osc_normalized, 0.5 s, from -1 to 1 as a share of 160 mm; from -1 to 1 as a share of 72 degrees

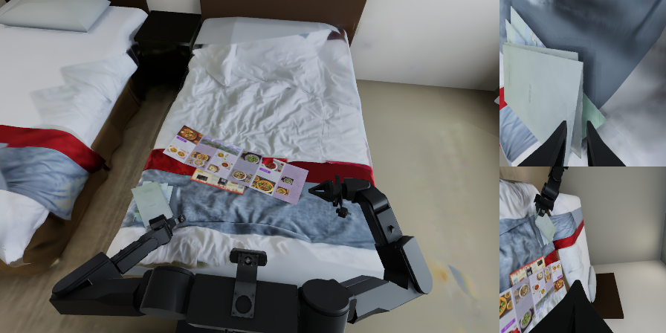R 380 -198 343, -5 99 -10, 18 11 98, 0. L 332 408 23, 55 38 -74, -61 -42 -67, 18. Camera -101 -2 1152, 57 3 -82, 9 -100 3

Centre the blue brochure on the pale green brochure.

[0.000, 0.000, 0.000, 0.000, 0.000, 0.000, 1.00, -0.096, -0.055, 0.268, 0.022, -0.040, -0.001, 0.62]
